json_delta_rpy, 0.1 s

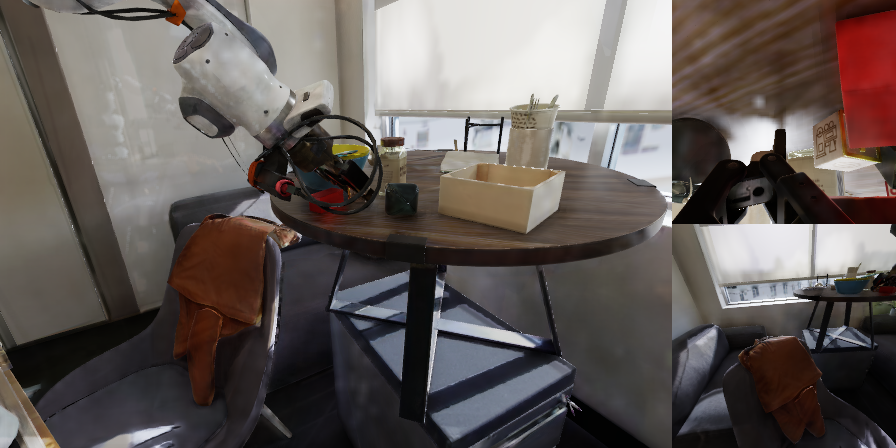R 570 -298 18, 66 -29 -69, 40 92 -1, 60. Camera 73 -610 186, 75 56 -36, 58 -81 -5

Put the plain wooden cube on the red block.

{"arm": {"position": {"x": -1.4, "y": -3.3, "z": 0.5}, "rotation": {"roll": 0.0, "pitch": -0.3, "yaw": -3.3}, "grip": 0.61}}
